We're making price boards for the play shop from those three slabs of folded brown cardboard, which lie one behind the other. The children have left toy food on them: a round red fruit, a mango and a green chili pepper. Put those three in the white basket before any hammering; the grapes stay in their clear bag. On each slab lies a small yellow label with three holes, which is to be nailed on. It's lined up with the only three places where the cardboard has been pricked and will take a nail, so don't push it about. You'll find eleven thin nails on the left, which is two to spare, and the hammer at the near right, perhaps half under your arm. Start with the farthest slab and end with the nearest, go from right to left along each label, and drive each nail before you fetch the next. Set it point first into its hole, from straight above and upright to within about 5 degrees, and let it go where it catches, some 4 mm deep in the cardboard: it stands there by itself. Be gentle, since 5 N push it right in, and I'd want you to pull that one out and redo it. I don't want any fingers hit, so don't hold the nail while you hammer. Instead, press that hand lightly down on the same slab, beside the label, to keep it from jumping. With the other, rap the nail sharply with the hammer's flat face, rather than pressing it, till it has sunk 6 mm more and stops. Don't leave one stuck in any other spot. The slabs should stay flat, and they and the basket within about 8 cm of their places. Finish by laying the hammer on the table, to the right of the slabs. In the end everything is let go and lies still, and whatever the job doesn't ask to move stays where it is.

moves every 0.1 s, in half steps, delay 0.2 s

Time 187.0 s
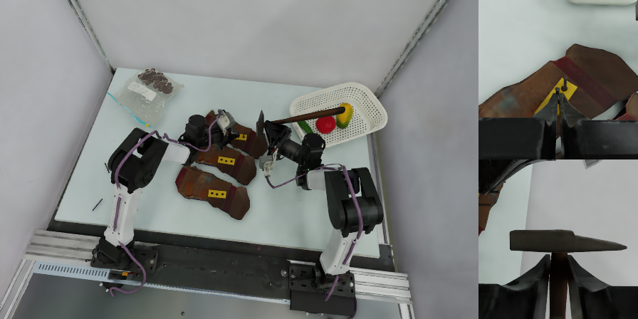C562 R527697385419507558495400506020 L506724397586523544544506411001

L500496502
L502498502
hold
L502500502
hold
hold
L502498502
hold
hold
L502496502
L502498502
L502496502
L502496502
L500496502
L500496502
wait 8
L500498502500500500529
L500498502500500500529
L500498500500500500525
hold
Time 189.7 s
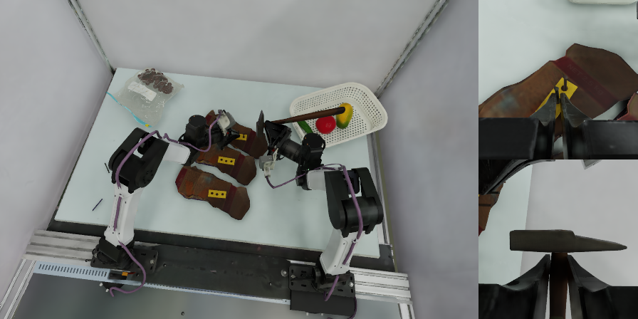C562 R527697385419507558495400506020 L506725397587523544544506411016

L500496500
L500496500
L500496500
L500496500
L500496500
L500496500
L500496500
L500496500
L500496500
hold
L500496500
L500496500
hold
L500496500
L500496500
L500496500
L500496500
L500496500
L500496500
L500496500
L500496500
L500496500
L500496500
L500496500
L500496500
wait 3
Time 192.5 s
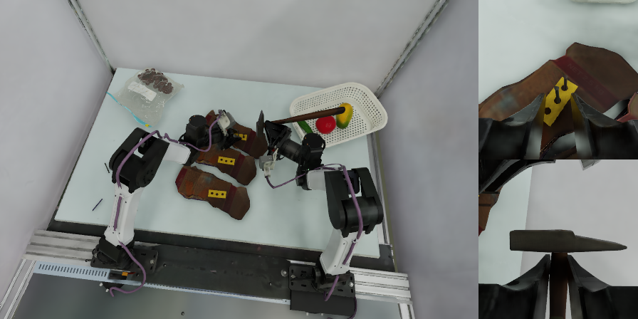C562 R527697385419507558495400506020 L506725397587523544544505411030

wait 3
L496494498
L492488497502500500500
L485474493504500498500
L479466490506500497500
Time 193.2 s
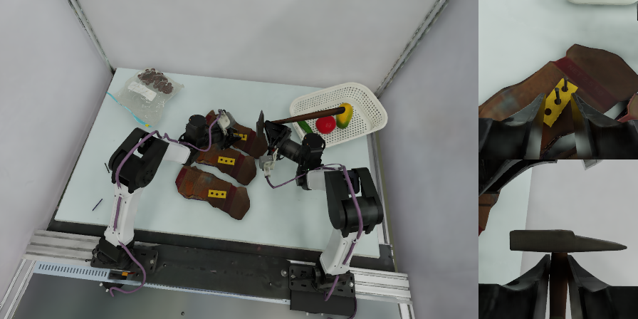C562 R527697385419507558495400506020 L506724397587523544544506411030

L475460489508500495500
L475452493510500495500
L479460496510500495500
L482468502510500497500
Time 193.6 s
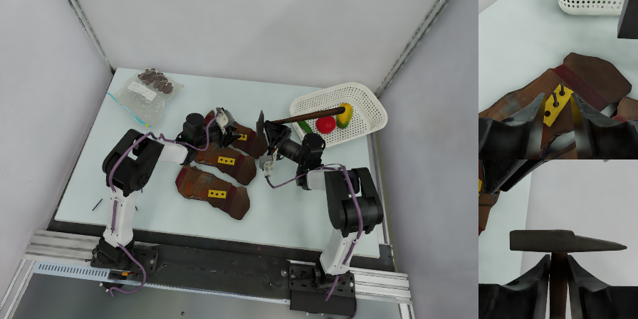C562 R527697385419507558495400506020 L505718395587520544544507410030

L482484516506504499500
L479498528502508502500
L472520543496512504500
L471538555493514509500
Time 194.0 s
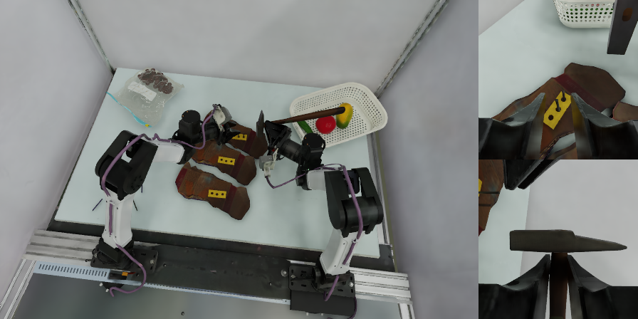C562 R527697385419507558495400506020 L504711395588516544543509410030

L473570551487516511493
L474608541480518516493
L477622527476518517487
L478616520476516517492
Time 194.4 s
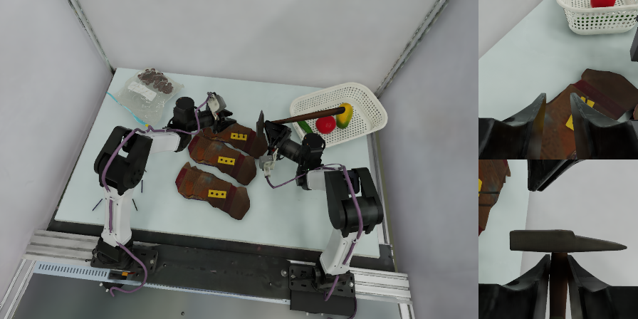C562 R527697385419507558495400506020 L501708404591515540538511408026

L481602512479512514488
L485592508483510512493
L486586501485506510495
L488586497487504507500
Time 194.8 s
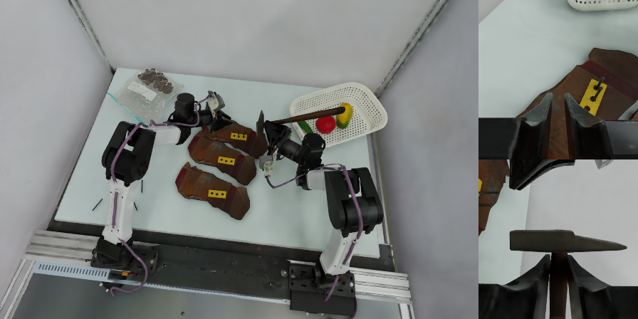C562 R527697385419507558495400506020 L499718408592523532532506405012

L486576499488502505500
L486566501490500505500
L488556503492500503500
L488546505494500503500
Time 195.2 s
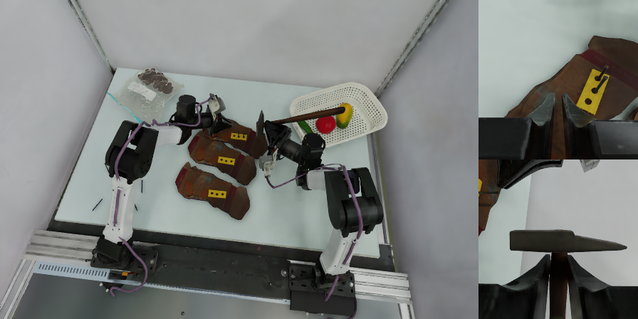C562 R527697385419507558495400506020 L498724408592526530530502405009

L488544505
L488542505
L488542505
L488542505
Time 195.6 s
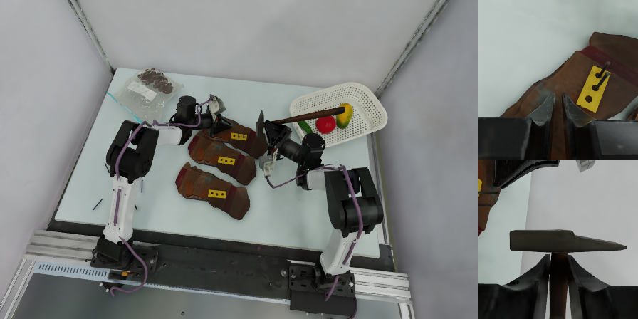C562 R527697385419507558495400506020 L498725408592527530530502405009

L490538503
L494524501
L498514500
L498514500
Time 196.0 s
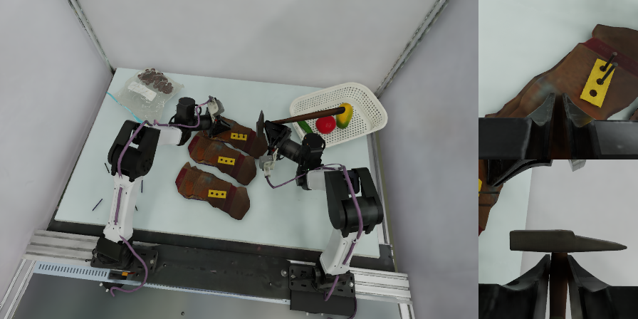C562 R527697385419507558495400506020 L497729408592527528530500404008

L498512500
L498512500
L498512500
L498512500
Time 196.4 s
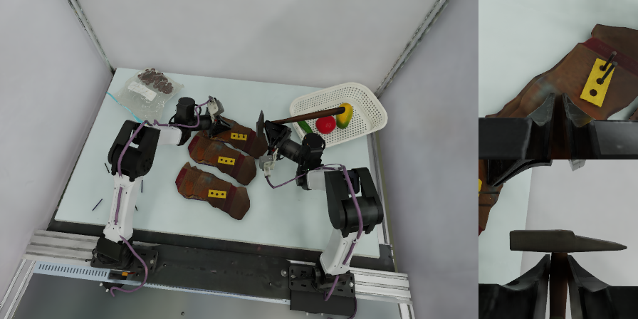C562 R527697385419507558495400506020 L497729408592527528529501404008

R485500510 L498512498
R468500521502500502490 L498510498
R453500533 L498510500
R444500542504498504490 L498510498
R446500542 L498510500
R450498543 L498510500
R454496543505504506490 L498512498
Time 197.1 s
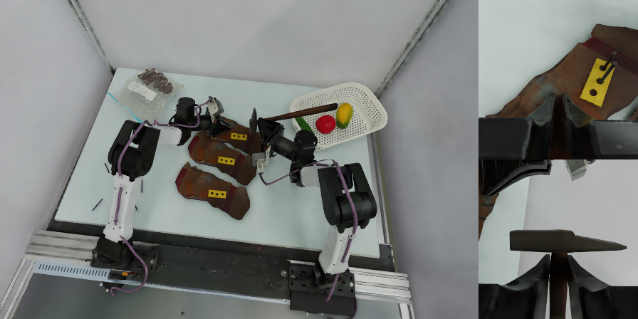C562 R519698389418506556495400504020 L497729408592527528529501404008

R454498541505504506490 L498510500
R461508536503504506490 L498510500
R467510532 L498512500
R478510524 L498510500
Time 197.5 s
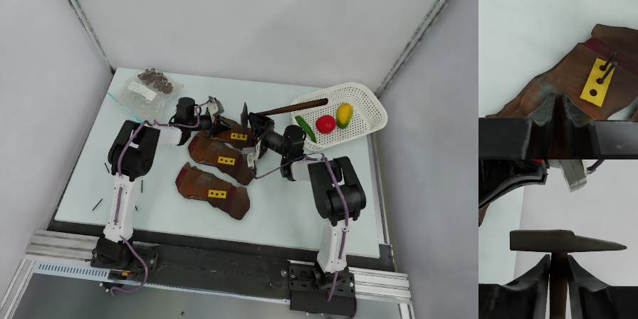C562 R513698394418505557496400503020 L497729408592527528529501404008

R486508520 L498510500
R491510513 L496510500
R493514511 L496510500
R493506509504500504490 L498512500
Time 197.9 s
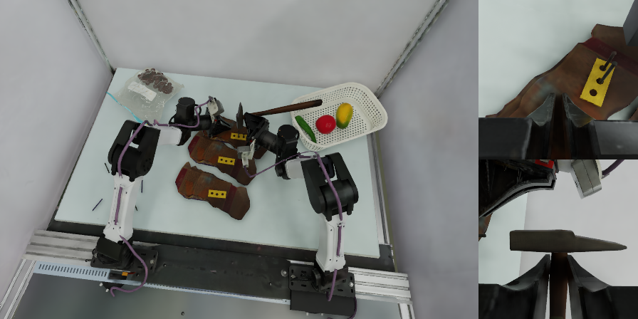C562 R510701397418505557496400504020 L497729408592527528529501404008

R493496507504500504490 L498512498
R493486507506500503490 L498510498
R493482507507500505490 L498510500
R493484507506500503490 L498510500
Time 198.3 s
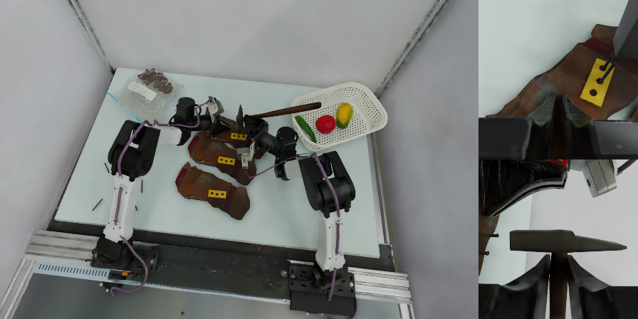C562 R510705397419506558496400505020 L497729408592527528529501404008

R493484507506500503490 L498510498
R493488507 L496510500
R496494504 L496512500
L498512500
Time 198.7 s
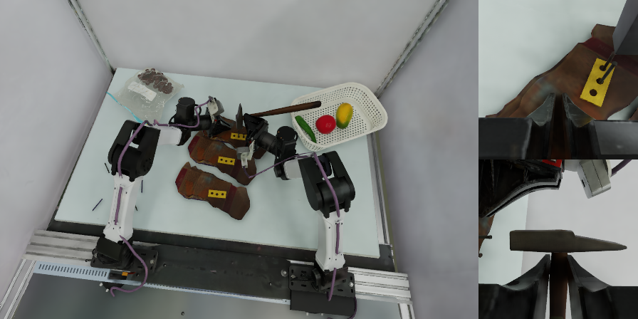C562 R509703397418504558497400503020 L497729408592527528529501404008

R502504500 L498510498
R502504500 L498510498
L498510500
L498510500
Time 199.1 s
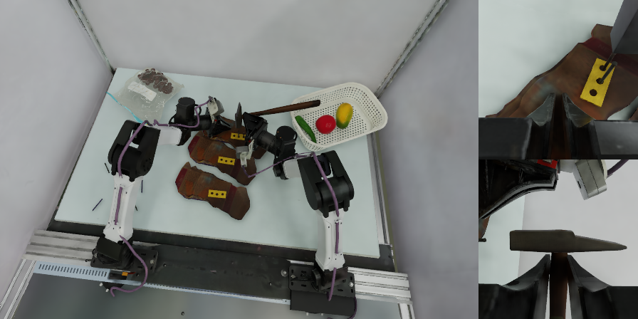C562 R509702398418502558498400501020 L497729408592527528529501404008

R501470494511500505490 L498510500
R501436488523500508490 L496510500
R502404484529500509490 L498510500
R502382480531500509490 L498510498
R501466486510500503490 L498510498
R499548492492500499490 L498512500
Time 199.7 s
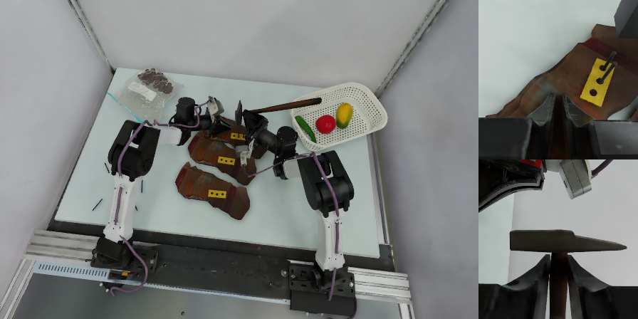C562 R509697398419496558501400494020 L497729408592527528529501404008

R501636492473500493490 L496510500
R501712492457500488490 L498510500
R501618492473500493490 L498510500
R501478492500500500490 L498512498
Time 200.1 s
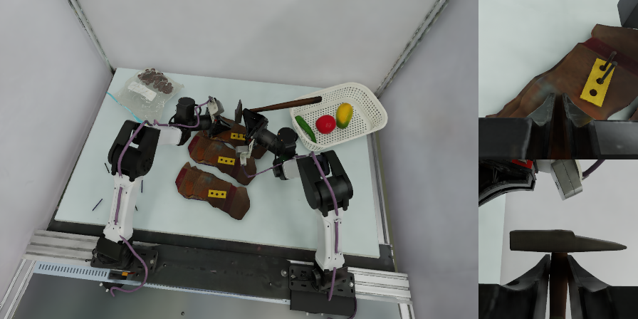C562 R508701398418496558501400494020 L497729408592527528529501404008

R501434492 L496510500
R501438492 L496512500
R501448490 L498512500
R501472490 L498510498
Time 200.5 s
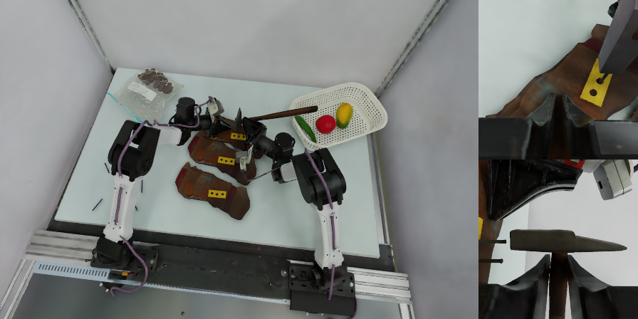C562 R509708398419499558500400498020 L497729408592527528529501404008

R501482490 L498510498
R501482490 L496512500
R501482492 L498510500
R499484494 L498510500
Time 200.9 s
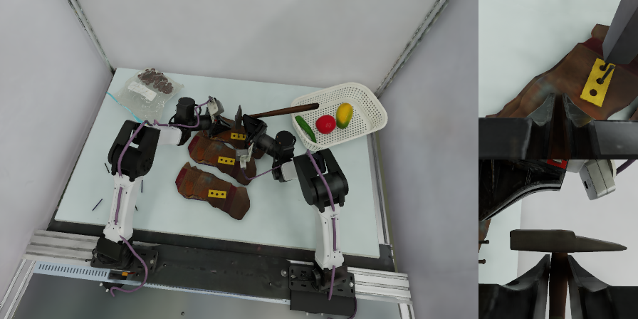C562 R509705398419498558500400497020 L497729408592527528529501404008

R500492496 L498510498
R500504498 L496510500
R500510498 L498512500
R500508498 L498510498
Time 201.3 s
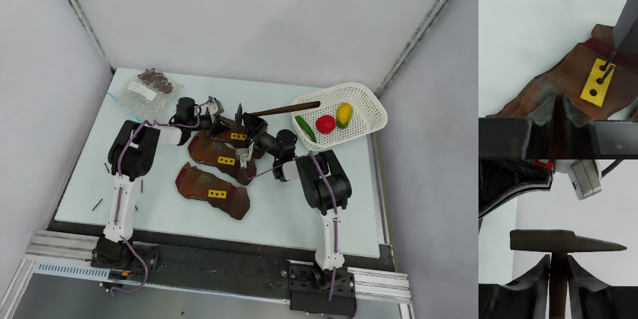C562 R509702397419497558500400496020 L497729408592527528529501404008

R498506500 L498510498
R498504500 L498510500
L496510500
L498512498
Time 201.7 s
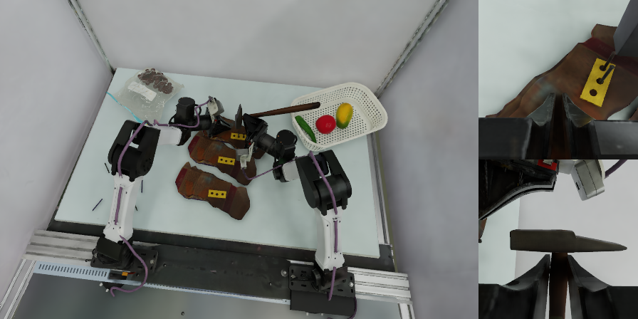C562 R509703397418498558500400497020 L497729408592527528529501404008

L496510500
L498510498
R508492495 L503482508508500499500
R515482490498500498490 L510452515517502494500
R532470475494500497490 L510414521525502491500
R546456463493500495490 L513380525533502487500
R556450458495500494490 L501368514535504488500
R564458461495500494490 L488360503535506488500
R557484468493500493490 L438382480525496506500
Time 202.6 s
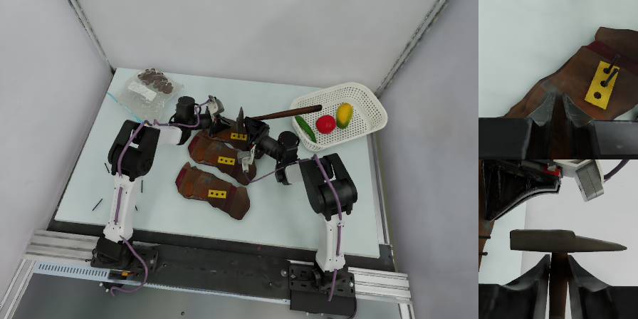C562 R511701392418502558499400502020 L497727410592525529529504404008

R545508469491498491490 L391414459512486521500
R530518475491496493490 L346446425495474545500
R520516480493496493490 L326466407480464560500
R515508488497496494490 L326472391475462565500
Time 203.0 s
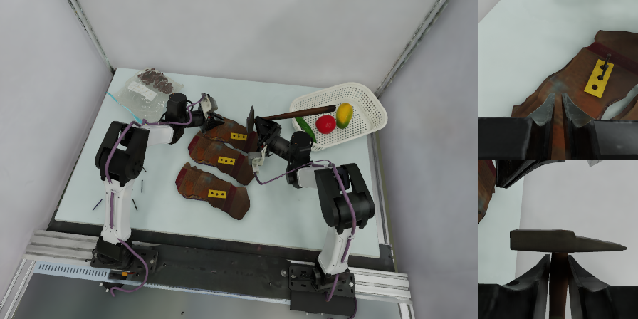C562 R519696387420505559497400505020 L485717407588530536534513407008

R511500493 L331474385472462563500
R510496495 L339486378468462560505
R510496495 L340498374466460556505
R510496497 L340506372463458554507
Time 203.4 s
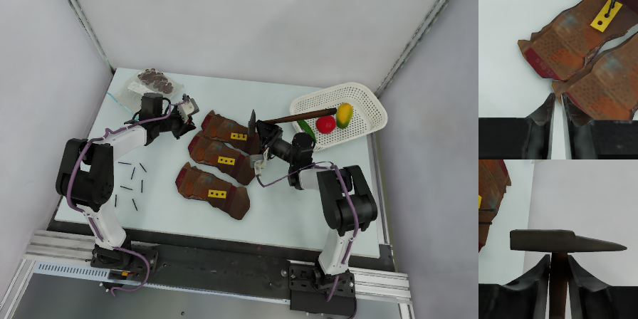C562 R520698386419508558496400507020 L460711394567557548547517414009

R510496497 L342506371463458552500
R506496497 L346506375463460548505
L351508377463460546500
L355514376462460544500
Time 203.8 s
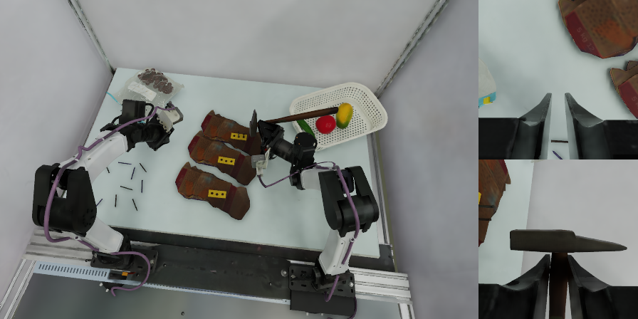C562 R522697386419508558495400506020 L438710379539578549560518422016

L358516374462460542500
L361520376460462540500
L363520379460462538500
L369526383457462535500
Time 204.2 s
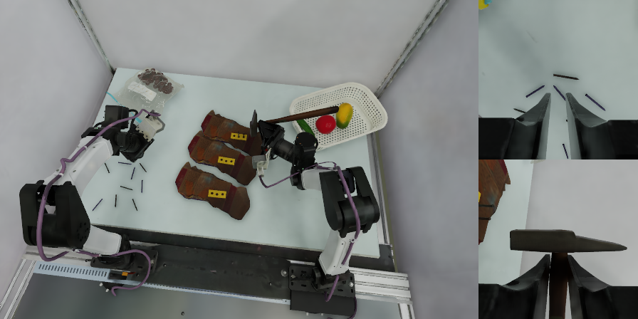C562 R521697385419508557494400506020 L419712367515590541570520431018

L376532384457464533500
L392538388456468527500
L403546393454472521500
L425550411457480512500
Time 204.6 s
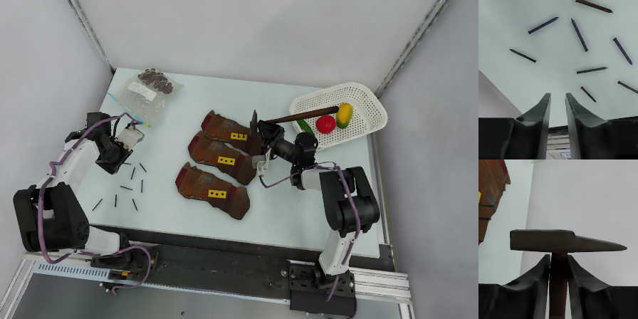C562 R521697385419508557494400506020 L398716354493597524579520442018

L438550428465486508500
L457546438472490503500
L468544439476492498500
L481536448481494496500
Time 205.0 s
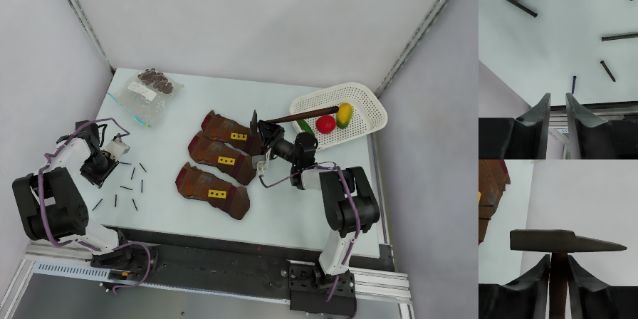C562 R521697385419508557494400506020 L385724343485599503584515449018

L487532455483496496500
L498526464487498495500
L503520470489498495500
L507514471489498495500
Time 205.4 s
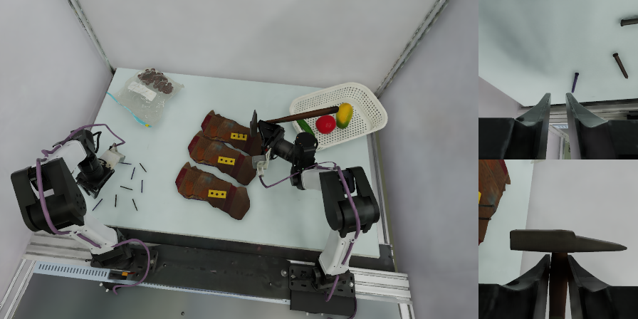C562 R521697385419508557494400506020 L381730337486599493586508450018

L511508473491496495500
L512504477494496497500
L512500479496496496500
L510500479
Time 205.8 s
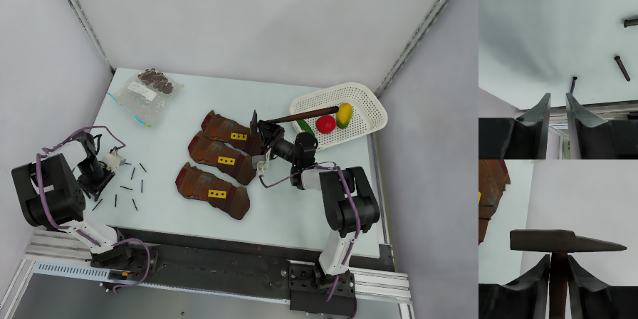C562 R521697385419508557494400506020 L381733336488599489586505450018

L510500479
L510500479
L510500479
L510498481
L507496489
L506494495
